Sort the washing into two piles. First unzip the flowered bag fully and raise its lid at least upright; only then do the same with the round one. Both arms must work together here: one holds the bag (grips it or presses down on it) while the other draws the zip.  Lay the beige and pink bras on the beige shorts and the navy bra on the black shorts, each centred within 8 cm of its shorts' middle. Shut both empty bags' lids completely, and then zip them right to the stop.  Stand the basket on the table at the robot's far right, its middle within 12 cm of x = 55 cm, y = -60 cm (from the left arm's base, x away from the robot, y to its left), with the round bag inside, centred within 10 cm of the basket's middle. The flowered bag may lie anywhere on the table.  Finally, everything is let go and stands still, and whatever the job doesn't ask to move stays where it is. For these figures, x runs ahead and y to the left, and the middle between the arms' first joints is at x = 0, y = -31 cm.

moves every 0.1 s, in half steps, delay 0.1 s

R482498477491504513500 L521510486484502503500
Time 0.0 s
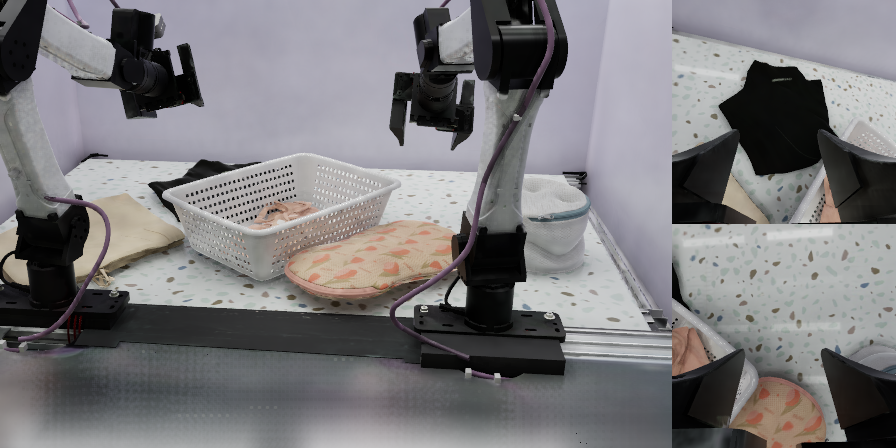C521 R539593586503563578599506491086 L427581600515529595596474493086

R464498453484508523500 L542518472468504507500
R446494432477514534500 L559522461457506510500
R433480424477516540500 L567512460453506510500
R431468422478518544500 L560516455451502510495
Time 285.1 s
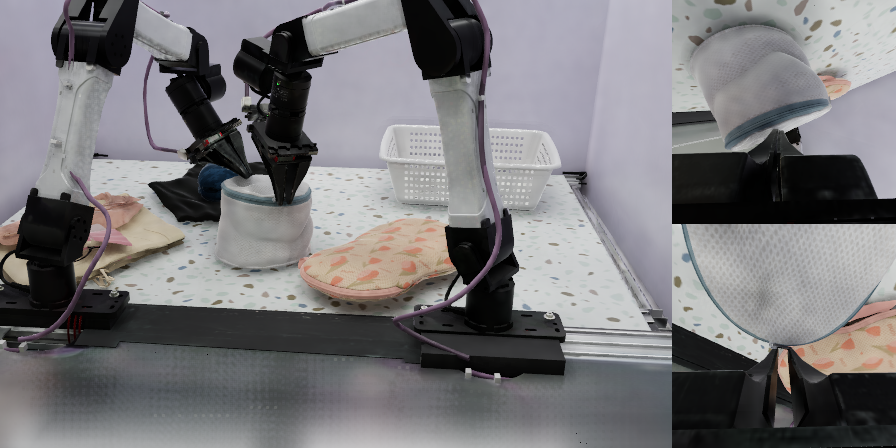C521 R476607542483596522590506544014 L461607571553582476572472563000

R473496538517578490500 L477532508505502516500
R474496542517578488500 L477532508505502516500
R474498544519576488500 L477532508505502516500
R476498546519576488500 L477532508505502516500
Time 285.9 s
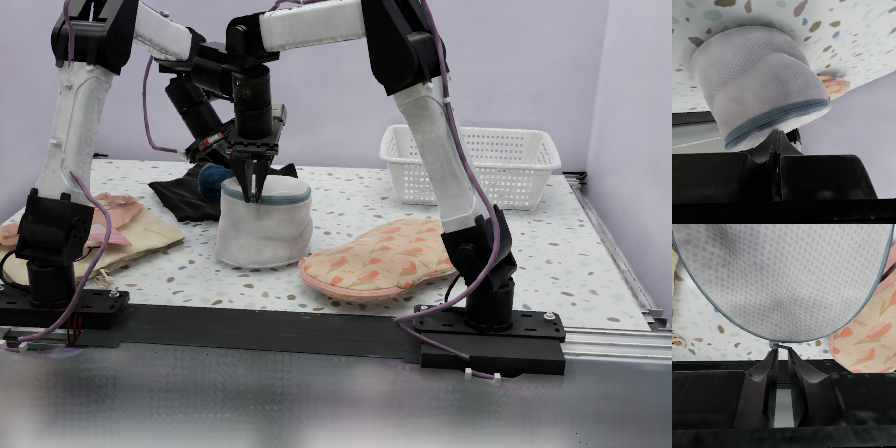C521 R466606542501597524599502489014 L461607571553582477572471563000

R492502547521550488500 L478532506505502516500
R492504547521548486500 L476534506505502516500
R494504549521546486500 L476534504503502516500
R494504549521544486500 L476534504503502516500
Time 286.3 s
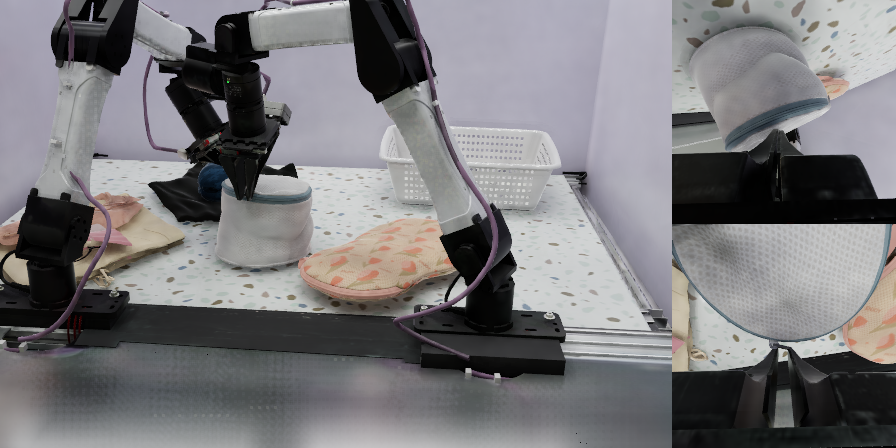C521 R463606544506597522595501470014 L462607571553581477572471563000

R498504546521538486500 L476534504503502516500
R504506544521528486500 L476534504504502518500
R510506541521520486500 L476534504504502518500
R511506539521514486500 L476534504504502518500
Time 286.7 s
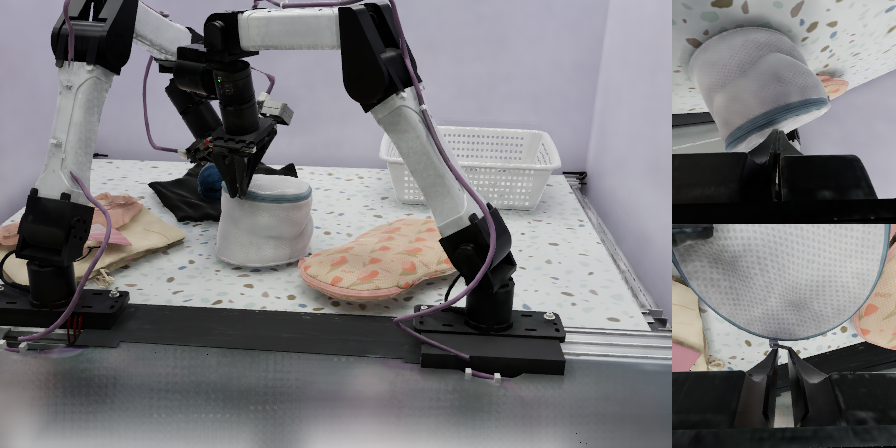C521 R461605545510597521591500458014 L462607572554581477572470563000

R511506539521510486500 L476534502504502518500
R511508539521508486500 L476534502504502518500
R513508537519506486500 L476534502504504518500
R515508533517504488500 L474534502504504518500
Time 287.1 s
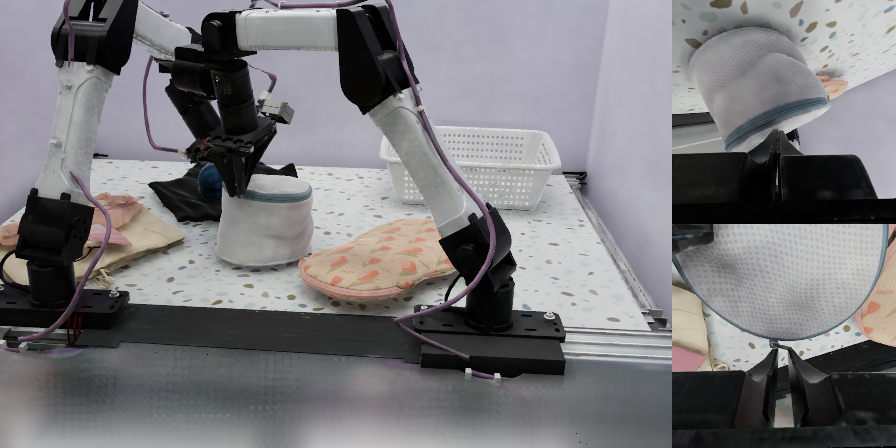C521 R461605545512597522589499454014 L462607572554581478571470563000

R513508529515502489500 L476534502504504518500
R512508527513500491500 L474534502504504518500
R510506525511500493500 L474534502504504518500
R506504522510500497500 L474534500504504518500
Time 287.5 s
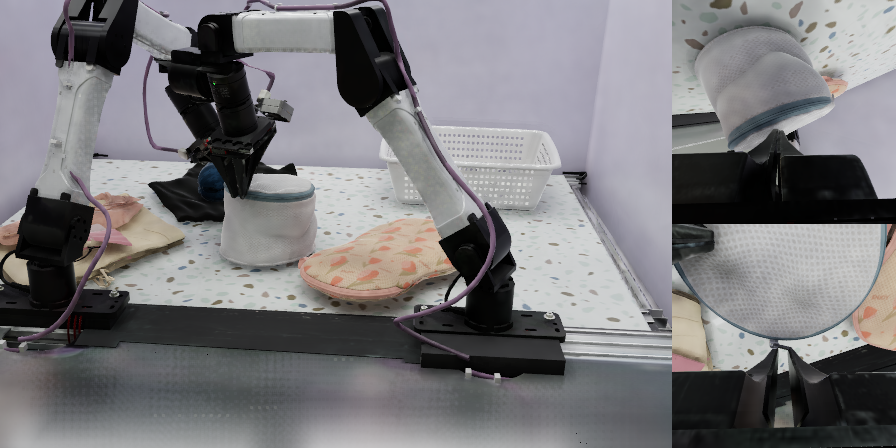C521 R462606547516595525588498453014 L462607572554581478571470563000

R501504516508500499500 L474534500502504518500
R499504512 L474534498502504518500
R499504510 L474534498502504518500
R497502508 L474534498502504518500
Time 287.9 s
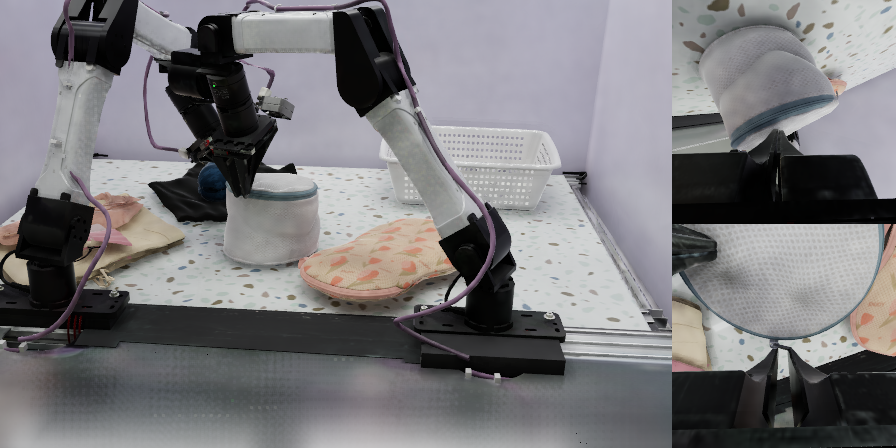C521 R463606548518594529588497453014 L462607572554581479571469563000

R494502505 L474534496502504518500
R494500499 L474534496500504518500
R492500497 L471534494500504520500
R492500495496500504500 L471534494500504520500
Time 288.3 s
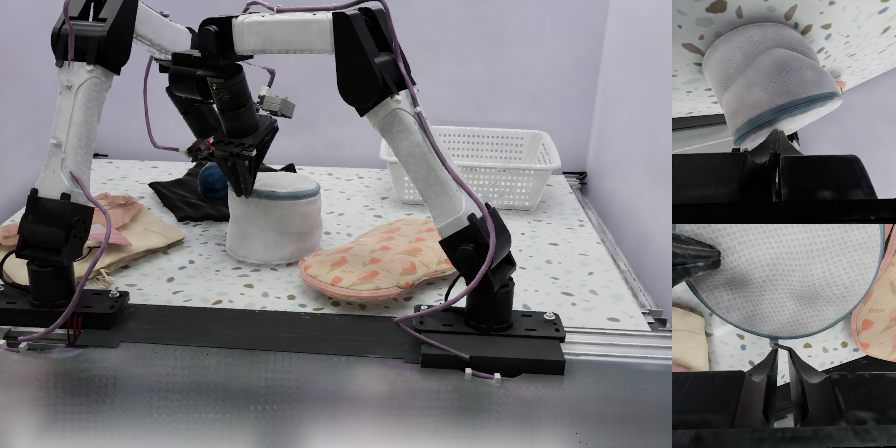C521 R463606550519593531588498453014 L462607573554581479571468563000

R493498491494498505500 L471534494500502520500
R493498489494498503500 L471534494500504520500
R495498488494498503500 L471534494500504520500
R500500500500500500500 L500500500500500500500
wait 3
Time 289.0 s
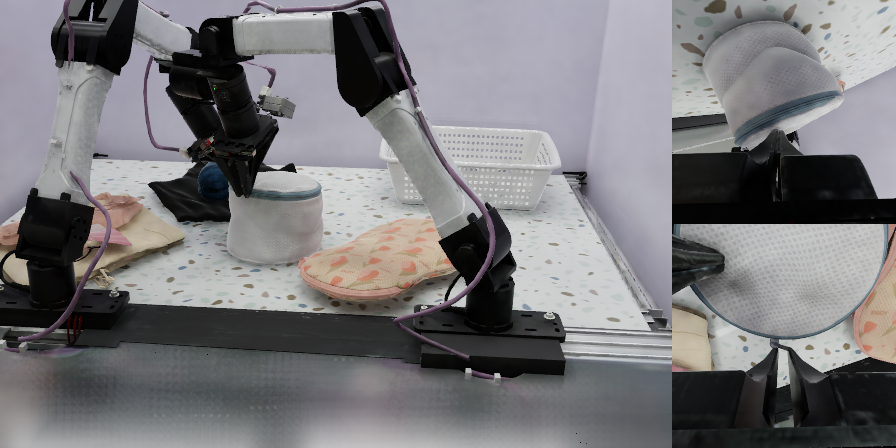C521 R463606551519593532588499452014 L462607573555581479571468563000

hold
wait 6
R500500498500500500490 L498478500500500502490
L498456498
R502482496500496500490 L491442485498502504500
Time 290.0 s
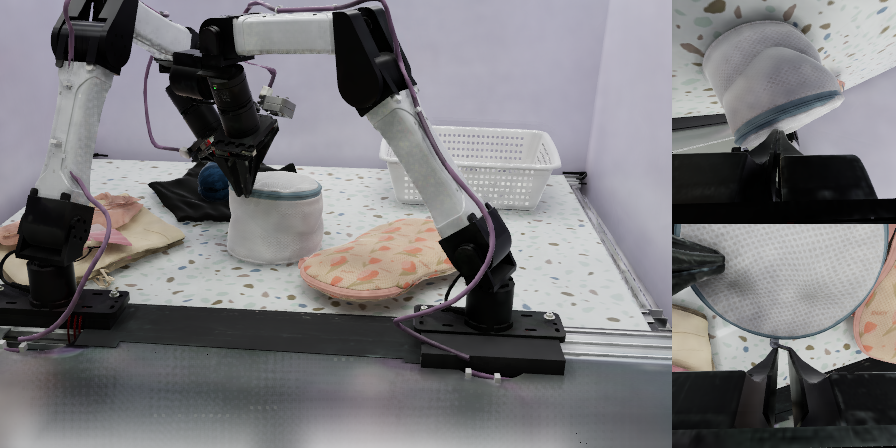C521 R463606551518593532588499452013 L462607573554581479571468563000

R507462493498492498490 L488428473498502504500
R523452482498478496490 L484422455496504502500
R532442477497466494490 L483414445498504500500
R542450474500454496490 L488420455
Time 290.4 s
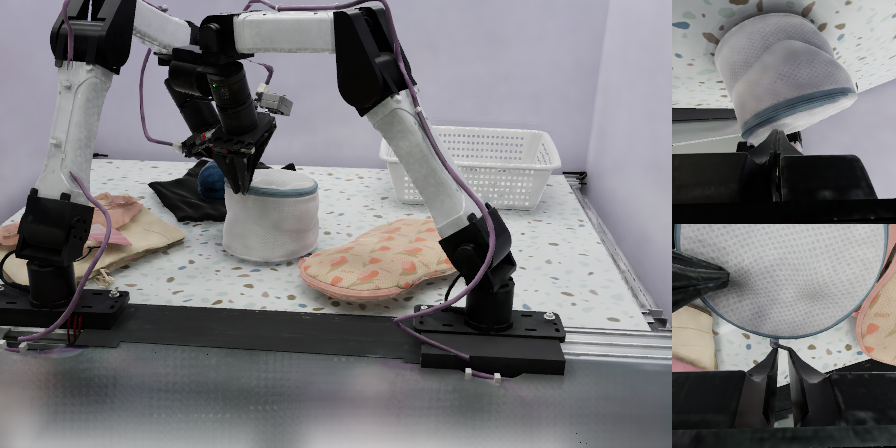C521 R462605551516593533590500456014 L459605570548584476573477564000

R548452472500448498490 L495430466505504494500
R546460476500444500490 L502446478505502492500
R539466483500442502490 L505458484503502490500
R533476487498440502490 L507460485503502490500
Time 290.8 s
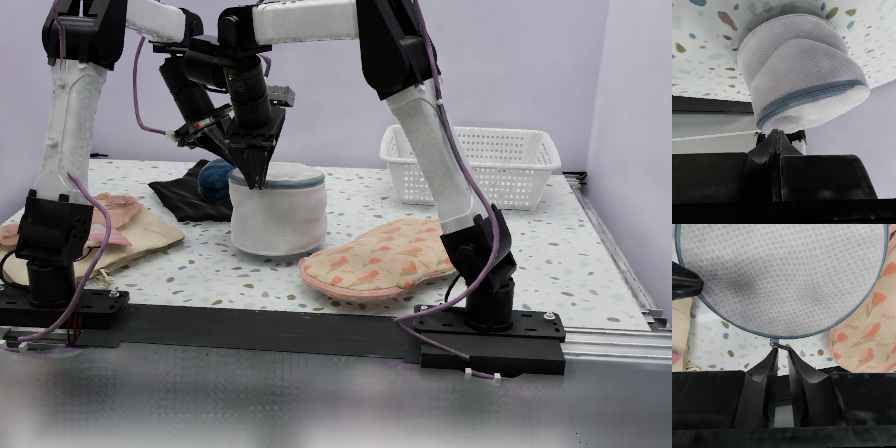C521 R469602548510593536597498478014 L457600567545586476574478563000

R533480485496438502490 L509460485503502490500
R529480487496438504490 L509460487503502490500
R529478487496436504490 L509468491503502490500
R527476492499436506490 L508480495499502492500
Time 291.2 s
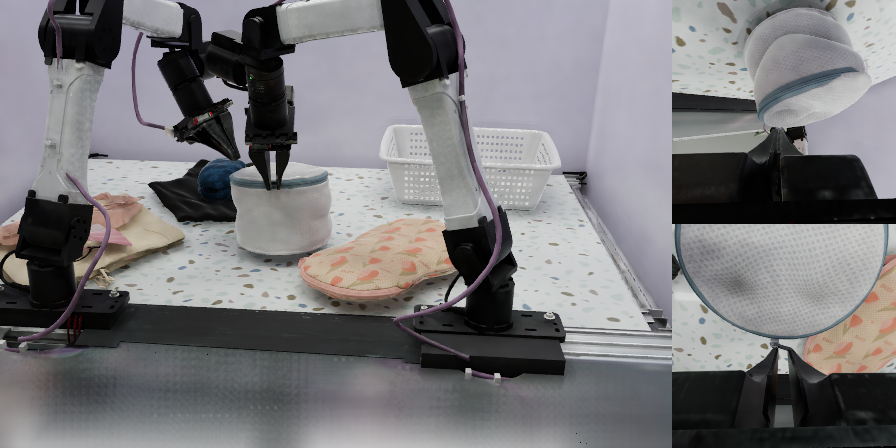C521 R475602548502593537600496504014 L457597566546586477574476562000

R525478492499436506490 L506492501499500494500
R524480494497436506490 L504498504
R522480496497436506490 L505500508
R520482498497434506490 L503502506
